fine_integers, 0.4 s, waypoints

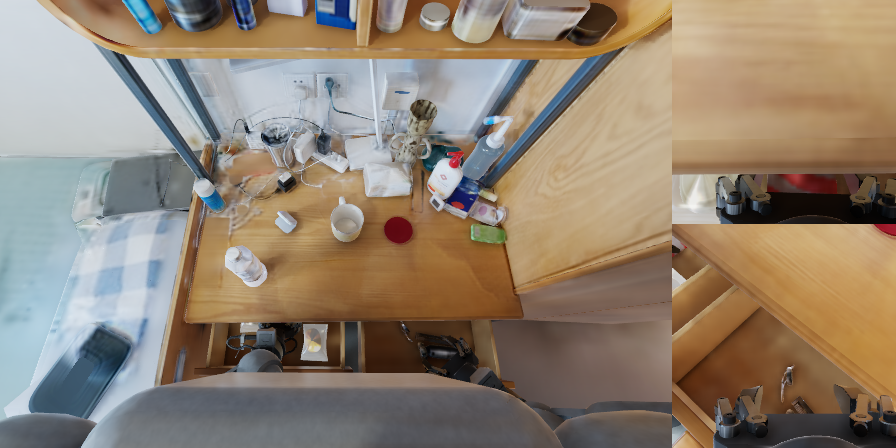R 122 -244 29, 43 23 -87, 65 -75 13, 69. L 219 151 -144, 57 0 -82, 0 -100 0, 78. Camera 113 -7 834, 38 0 -93, 1 -100 0
12217,-24404,2938,-27804,-10976,-7680,6941,21922,15124,-14424,-29958,-43,-9356,7769

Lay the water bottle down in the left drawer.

12227,-24416,2949,-27809,-10960,-7699,7018,16179,16021,-6772,-31013,150,-7436,7831
